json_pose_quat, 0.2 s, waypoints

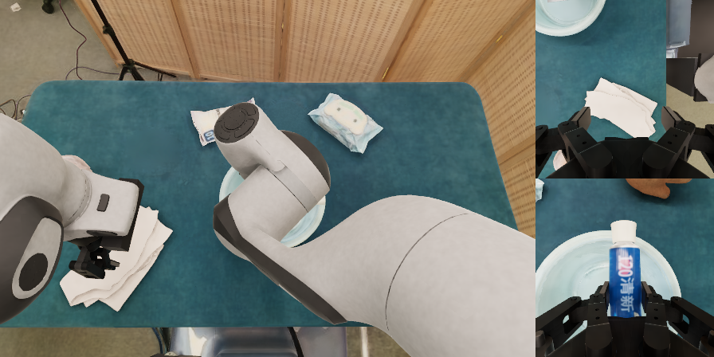R 454 -50 154, -1 -28 -96, -100 -7 3, 35. L 324 242 298, -4 0 -100, -100 2 4, 85. Camera 229 -11 849, 36 1 -93, 6 -100 1
{"right": {"position": [0.454, -0.050, 0.154], "rotation": [0.108, 0.724, -0.675, 0.093], "gripper": 0.035}, "left": {"position": [0.324, 0.242, 0.298], "rotation": [0.014, 0.701, -0.713, -0.012], "gripper": 0.085}}

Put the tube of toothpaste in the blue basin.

{"right": {"position": [0.484, -0.033, 0.130], "rotation": [0.108, 0.724, -0.675, 0.096], "gripper": 0.000}}
